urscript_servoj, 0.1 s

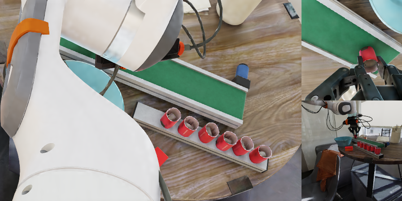R joints 1 27 -20 -82 18 121 -31, 735 -166 74, 24 4 -97, -15 99 0, 29. Camera 298 0 711, 40 -34 -85, -14 -94 31
servoj([0.0244, 0.4649, -0.3559, -1.4285, 0.3151, 2.1073, -0.5394])
rq_move(173)

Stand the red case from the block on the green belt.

rq_move(122)
